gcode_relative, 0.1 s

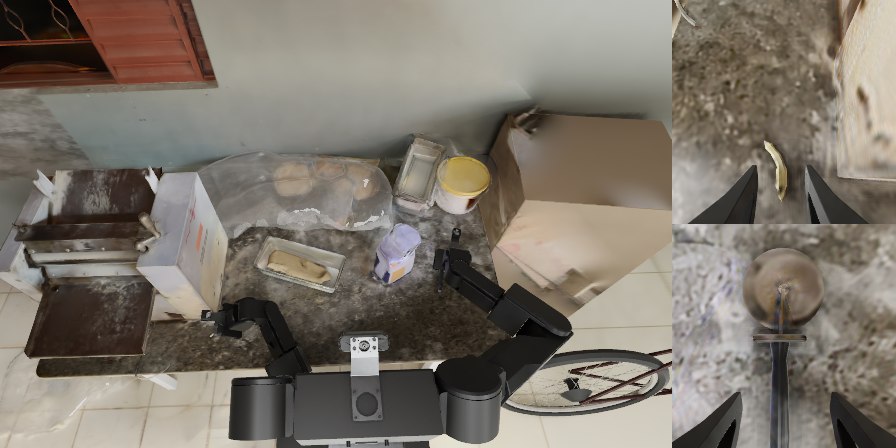R 474 -333 60, 36 -10 -93, -27 -96 0, 55. L 295 425 29, -4 72 -70, 100 7 1, 29. Camera -123 49 1227, 55 -1 -83, -4 -100 -1

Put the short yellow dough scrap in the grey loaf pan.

T1 G91 G1 X0.0 Y0.0 Z0.0 A0.0 B0.0 C0.0 S55.5
T2 G91 G1 X-0.6 Y1.9 Z-0.4 A0.0 B0.0 C0.0 S30.2
